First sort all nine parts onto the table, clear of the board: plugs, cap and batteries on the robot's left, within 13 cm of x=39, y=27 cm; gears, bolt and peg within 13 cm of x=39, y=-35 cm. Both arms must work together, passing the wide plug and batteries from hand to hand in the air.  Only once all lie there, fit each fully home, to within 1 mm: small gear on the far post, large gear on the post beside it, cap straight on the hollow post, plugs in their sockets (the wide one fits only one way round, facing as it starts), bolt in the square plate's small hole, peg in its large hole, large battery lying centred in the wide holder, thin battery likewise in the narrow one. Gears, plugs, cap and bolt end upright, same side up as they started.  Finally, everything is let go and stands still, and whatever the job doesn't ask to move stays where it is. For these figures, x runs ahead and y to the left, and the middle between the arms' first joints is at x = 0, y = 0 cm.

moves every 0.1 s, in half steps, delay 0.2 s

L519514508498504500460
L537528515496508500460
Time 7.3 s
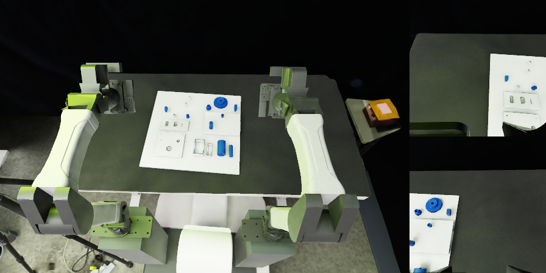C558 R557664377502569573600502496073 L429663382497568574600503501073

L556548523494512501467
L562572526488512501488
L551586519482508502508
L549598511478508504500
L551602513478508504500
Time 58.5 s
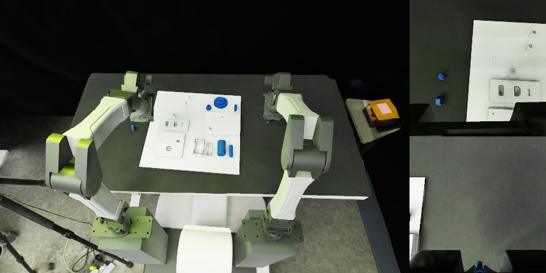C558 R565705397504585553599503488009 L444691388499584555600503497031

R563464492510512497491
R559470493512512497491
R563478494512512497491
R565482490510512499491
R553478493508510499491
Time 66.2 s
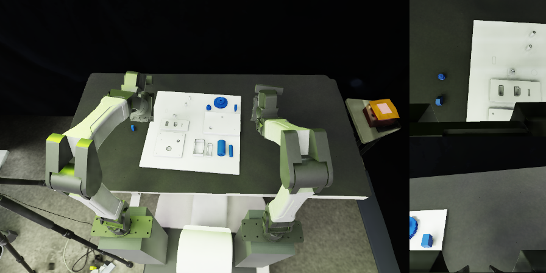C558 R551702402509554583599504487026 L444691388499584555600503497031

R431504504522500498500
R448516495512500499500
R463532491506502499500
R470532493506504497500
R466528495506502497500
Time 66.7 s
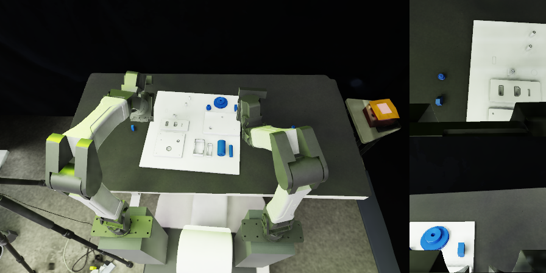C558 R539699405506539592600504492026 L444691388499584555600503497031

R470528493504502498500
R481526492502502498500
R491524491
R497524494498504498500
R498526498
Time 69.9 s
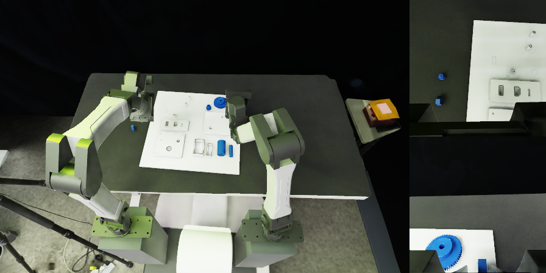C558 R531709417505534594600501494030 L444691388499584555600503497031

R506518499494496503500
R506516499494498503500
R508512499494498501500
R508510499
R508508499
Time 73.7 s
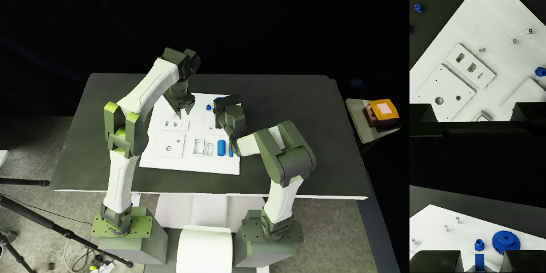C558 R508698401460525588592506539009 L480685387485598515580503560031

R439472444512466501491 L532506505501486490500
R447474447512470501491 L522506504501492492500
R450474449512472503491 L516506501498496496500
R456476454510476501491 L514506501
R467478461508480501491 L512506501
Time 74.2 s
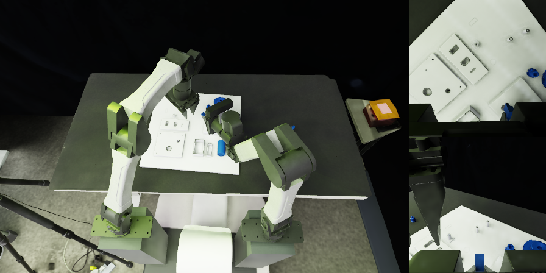C558 R497695394443518580582505557009 L484685388488598515574499567031

R473478465508484501491 L512506501
R477478468510486501491 L510504499
R477480468510486501491 L508500499
R479482468508486501491 L504500500
R481484468506488501491
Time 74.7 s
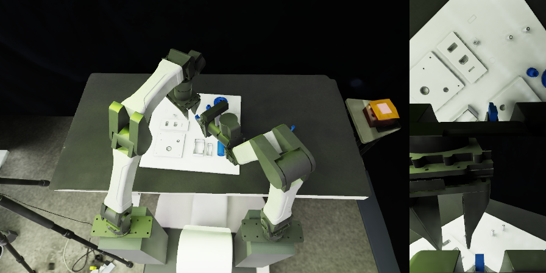C558 R492694391436515575577504564009 L485686388489598514574499568031

R481484468506488501491
R482484472506490501491
R488484477506492501491
R492484479506494501491
R494484479506494501491
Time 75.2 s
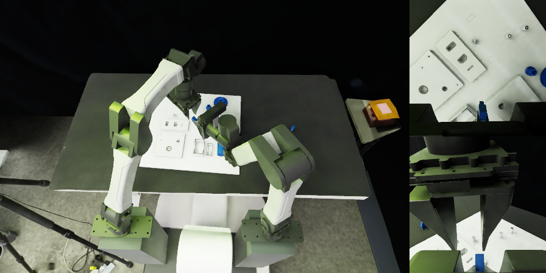C558 R489694389433515573574504568009 L485685388489598514574499568031

R496486482506496501491
R496486482504496500491
R495488486
R497490492
R501498494
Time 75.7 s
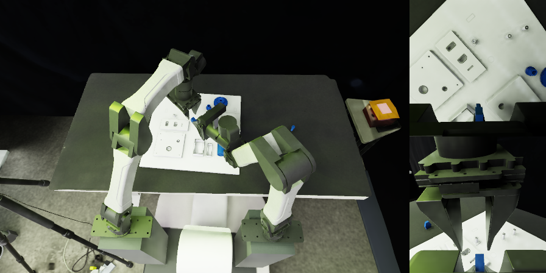C558 R489692387431513572572503569009 L485685388489598514574499568031

R500502496
hold
hold
hold
hold
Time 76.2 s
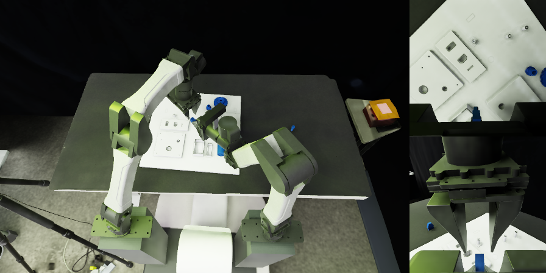C558 R488691386431512571572503569009 L485685388489598514574499568031

hold
L498510502
L496516504496498502500
L494522501494498503500
L494526499494498503500
L494520499494500503500
L492516499496500504500
L494516499
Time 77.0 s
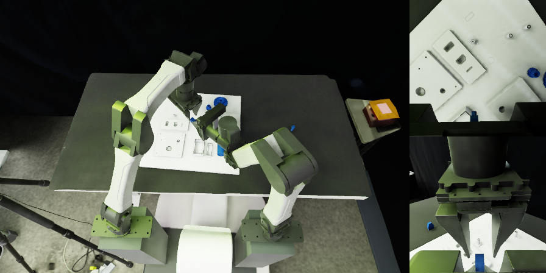C558 R488692386431513571572503569009 L486688388488599512574500568031

L492514499
L492512499496500502500
L492512499
L492512497
L492508497
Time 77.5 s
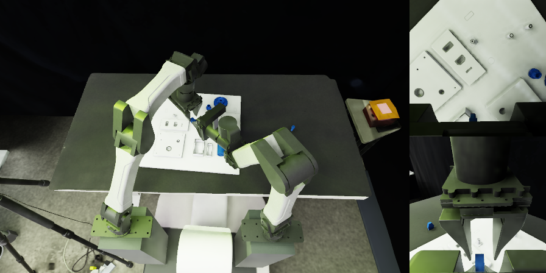C558 R488692386431513571572503569009 L486690389488599511574501568031

L492504497
L492502497
L492504497
L492502497
L494502495
L496502496
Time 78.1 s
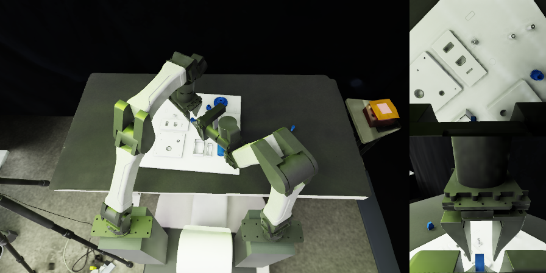C558 R488692386431513571572503569009 L485691389488599511573502568031

L498504496
L498502496
L498502496
L498502498
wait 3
L500502500500498502470
L500502500500498502470
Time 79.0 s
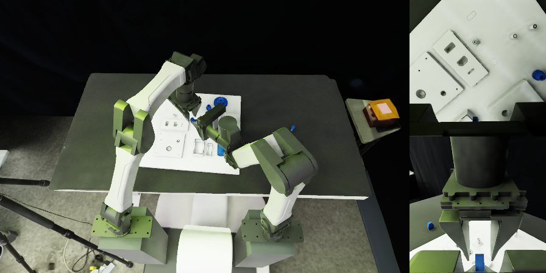C558 R488692386431513571572503569009 L485691389487599510574503568031

L500502502500498500485
L502500502502498500491
L502500502502500500491
L500500502502500500491
hold
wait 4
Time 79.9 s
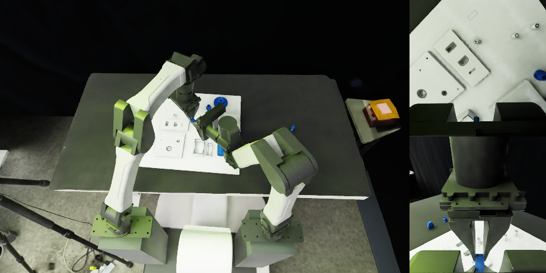C558 R488692386431513571572503569009 L485691388487599509574503568010

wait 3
R500498502502500500521
R500498502502500500521
R500498502502500500519
L500492500
L500492500
L500494500
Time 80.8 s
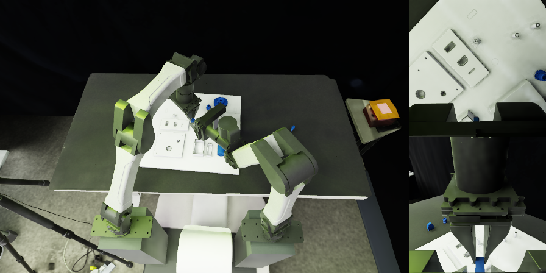C558 R488691386431512571572503569030 L485692388487599509574503568010

L500494500
L500494500
R513502493498500498515 L484496505498502500491
R524502484498502498515 L465500511496506500491
R528500476498502500506 L439506508494514497491
R529502472 L417510503492522497491
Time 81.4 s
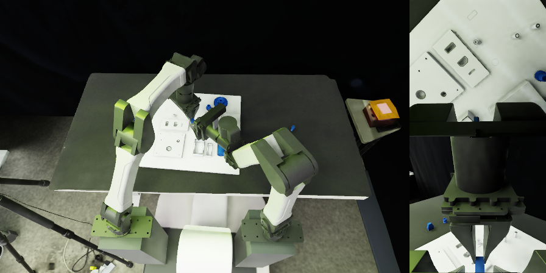C558 R489691385431512571572502569047 L484692389487599509574504567010

R524506480 L434506492492522495491
R522506482490506497500 L439494488495528493491
R522508480482510494500 L439488488495532489491
R522504478478514494500 L435490484493534489491
R526502484478520494500 L423496487493534489491
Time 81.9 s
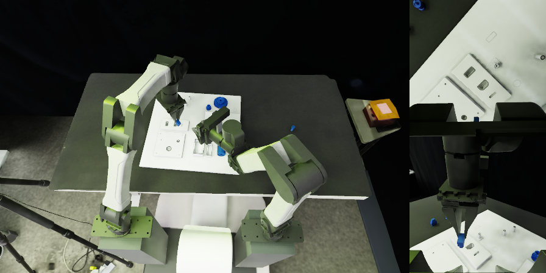C558 R492692380432517571573504569043 L468696390486599505580508559010

R523502486478522496500 L421500487493536489491
R521496492480524496500 L425500485493538489491
R518490496480526498500 L427498487493538487491
R516482501482526498500 L425498487493538487491
R516478503484526501500 L427498489495538488491
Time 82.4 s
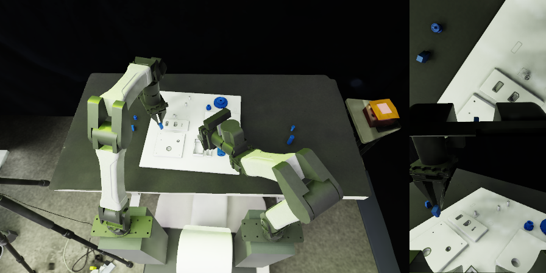C558 R498696375442537573580508559043 L450699388490599499589510544010

R518480504484526499500 L425500489495538489491
R518482500482526498500 L425502489495538489491
R516484499482526498500 L427502489495538489491
R516484499482528498500 L427514489495538489491
R516484499480530498500 L427526489493538489491
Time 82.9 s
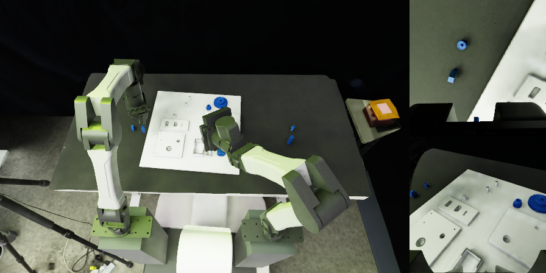C558 R502697372455553572588511547043 L433701386493600495596508527010

R514484501484526501500 L443528491493534489491
R516484499482530500500 L457544492493532489491
R521490494476532496500 L470562493491530489491
R525494492472536493500 L487564491487524491491
R524496496472538493500 L495560489487518491491
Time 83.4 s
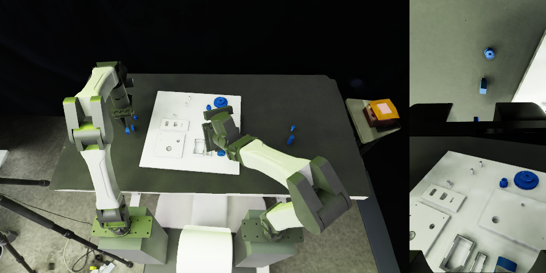C558 R507698367470568567594511531043 L421704386494600496599506510010

R524506496470538493500 L503546492491512491491
R525514492469538491500 L505538490491506491491
R522518496471536491500 L505532492491504493491
R518516500476534494500 L505532492491502493491
R514514503480530496500 L505530492491502493491
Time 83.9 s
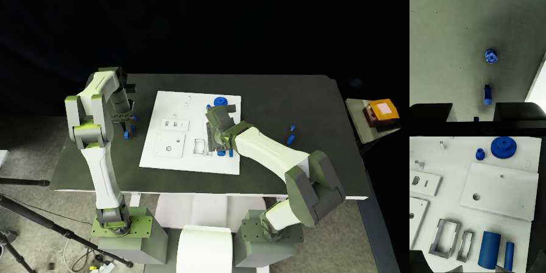C558 R512700363489584553599507511043 L419710385495600492600505503010

R509508507488522497500 L505526492493502493491
R507510513492518499500 L505524494493502493491
R507514511492516497500 L505524494493502493491
R509520509490516497500 L505526494493502493491
R509522509490516495500 L505526494493500493491
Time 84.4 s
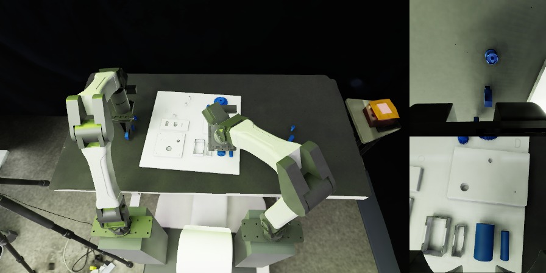C558 R513702362495589545600505500043 L419711385495599491600505502010

R509518511492514495500 L505520494495500493491
R507510511496512498500 L502514496
R507504511498510498500 L502512496
R507502511498510498500 L502512496
R509502511498508498500 L502512496
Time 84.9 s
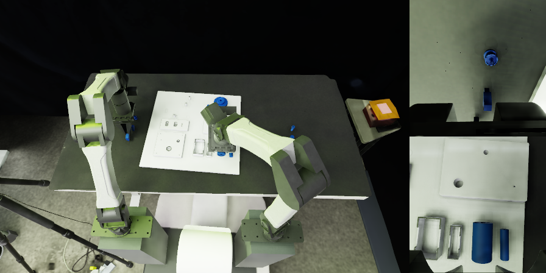C558 R514705361498591542600503497043 L420712385496599489600504502010

R507502511498508498500 L502512496
R505504509498506498500 L502510496
R504504504 L502506498
hold
hold
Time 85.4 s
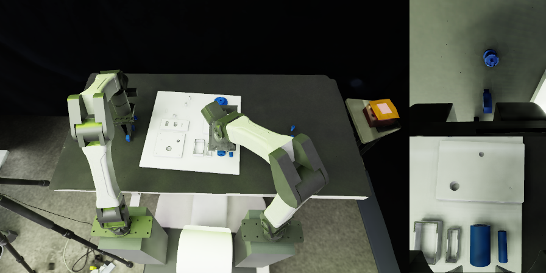C558 R514705363500591541600502494043 L420713384498599488600502502010

hold
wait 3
R497500508
R494502518
R497510516498500500500
R499516508494500499500
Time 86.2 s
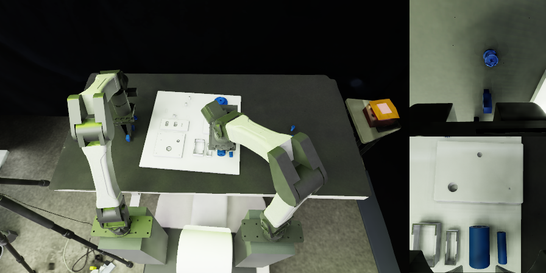C558 R514705364501591541600502493043 L420713384498599488600502502010

R500522500494498501500
R498522500494498503500
R496516498494496503500
R495518493494496503500
R493518493493496505500
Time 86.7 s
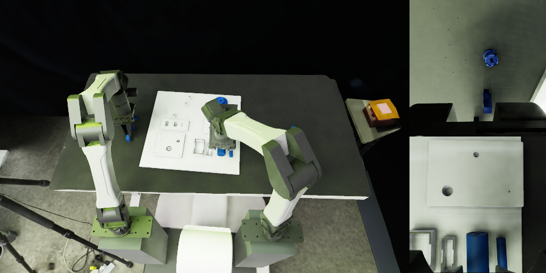C558 R515708365503593538600500491043 L420713384498599488600502502010

R495518493493496505500
R495520493493496505500
R495520491493494505500
R495516491496494504500
R495514489496494504500
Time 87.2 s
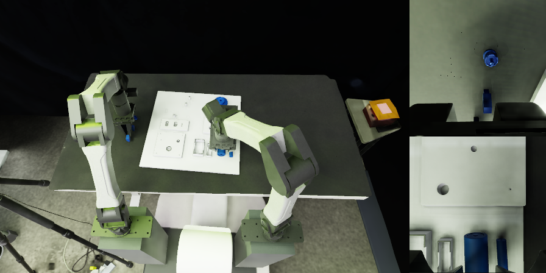C558 R516711365503593535599501490043 L420713384498599488600502502010

R495512489496494502500
R497512490496494502500
R497512490496494504500
R495510489496494504500
R497510490496494502500
R501510488
R503510490
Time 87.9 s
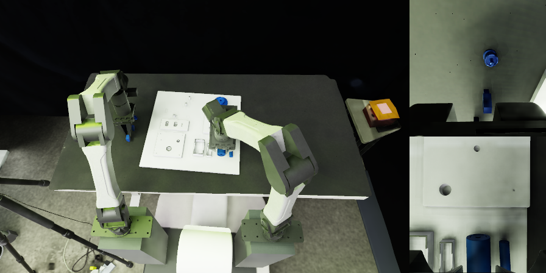C558 R515711365501594535600502491043 L420713384498599488600502502010

R503506494
hold
hold
hold
R496500500
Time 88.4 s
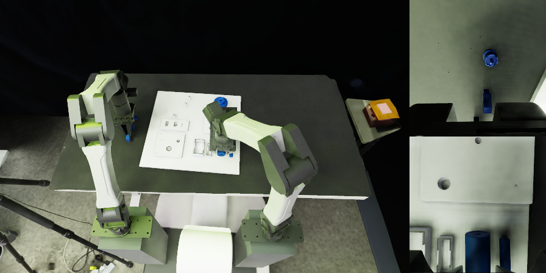C558 R515712364501594534600502493043 L420713384498599488600502502010

R492500499
R494500499500498500460 L500502500500500500517
R496500502500500500460 L500502500500500500517
R496498502500500500470 L500502500500500500516
R496498502500500500472 L498494500
R496498502502500500472 L498486504
R496498502502500500472 L498486504
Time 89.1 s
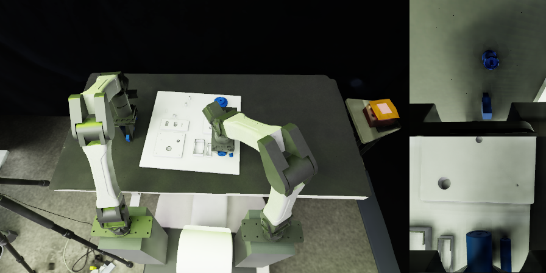C558 R515712364501594533600502493029 L420716384499599487600501502026

L498486504
L498488504
R502488500 L497474506510500503527
R506476503500502500490 L497460506514500503526
R504466502 L495448506518500504514
R502454504 L497442508522500504500
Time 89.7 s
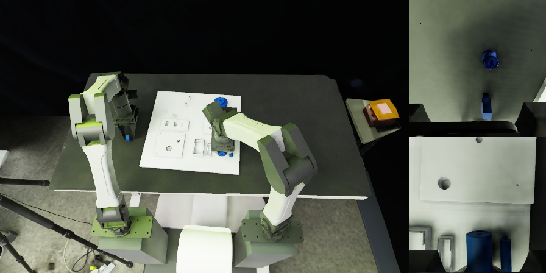C558 R515712364501594533600502493029 L420715383499599487600501502056

R492444517507502517490 L497444506522500504500
R484434523509502529490 L498448502520500504500
R474428526512500543490 L512446501517498493500
R467426531514498549490 L526442502516498483500
R463432531511496551490 L554444503515498471500
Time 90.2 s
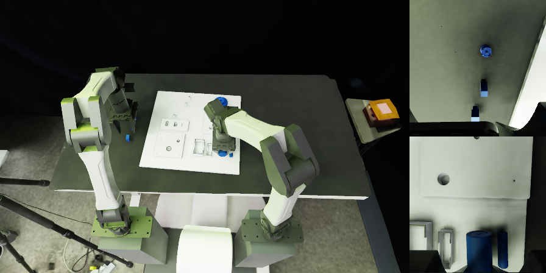C558 R515708363495595530599508492029 L420705384499600499600501502052

R464440521508496549490 L576444503515498463500
R468448515506496541490 L576450505515496467500
R469448513506496541490 L584454502513496463500
R467448513506496543490 L597458499512496459500
R475452512507498537490 L585466498509496465500
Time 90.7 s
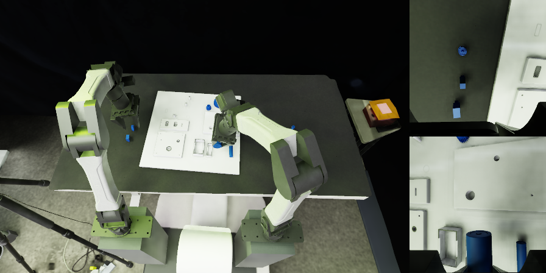C558 R509702368470589533594534493029 L430698385516599507599484503052

R475454508505498539490 L587464498509496463500
R473454506504500543490 L593462498512494461500
R478460504503500536490 L581464497511496465500
R476458502501500538490 L587460496509496463500
R474454504500500540490 L591458496510496459500
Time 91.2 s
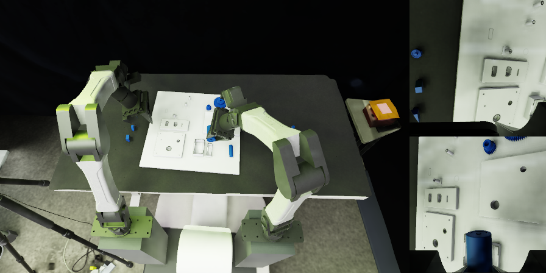C558 R504698372450579535584555496029 L445695386536592513593463503052

R480458502501500536490 L579462495507496465500
R480462500499500538490 L585460490505496462500
R476462502498500540490 L591458492508494461500
R480466500495500534490 L579462489505496464500
R480470498493500535490 L582458485503496462500
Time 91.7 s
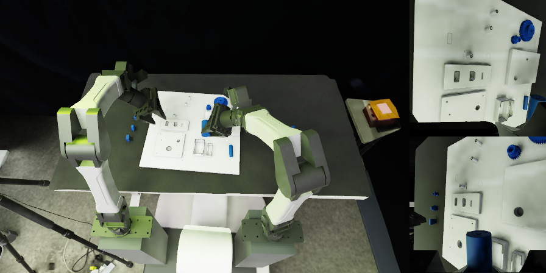C558 R498692376433564538569572499029 L459691388554581522583444501052

R480474502493500537490 L583458488504496460500
R486482501491500531490 L574460485501496466500
R495494491486500521490 L570462480497498468500
R501498490487502511490 L562464484499498470500
R505498492491502507490 L556468485499498472500
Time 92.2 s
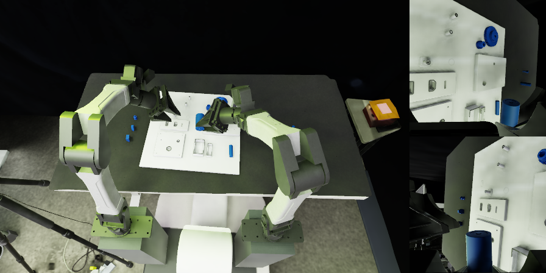C558 R494688377422550537554584501029 L473687388569567527570429498052

R506498497494502503490 L548470482496498476500
R506500499496502504490 L538474483496498482500
R508500499496504502490 L532478483497498486500
R506502499 L530482485499500488500
R504500500 L528484484499500490500
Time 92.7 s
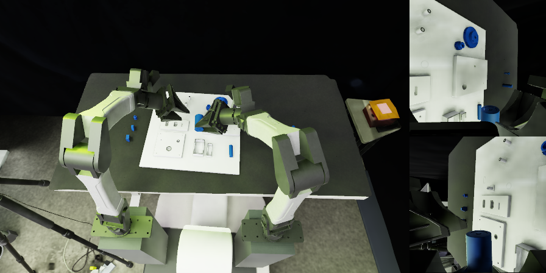C558 R494687377421549536552586499029 L481685388577557530560420498052

L525486486499500492500
L525488486499500492500
L521486488499500492500
L515486487499500494500
L511486487
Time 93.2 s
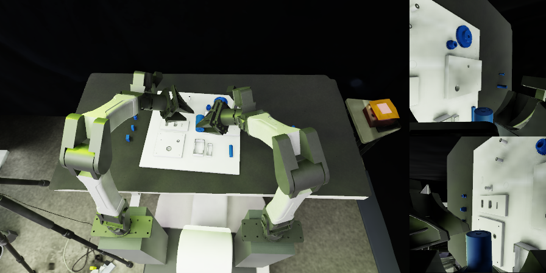C558 R494688377421549536552586497029 L485685388579554530557418498052

L509486489
L507486489
L507484491
L507484491
L507486493
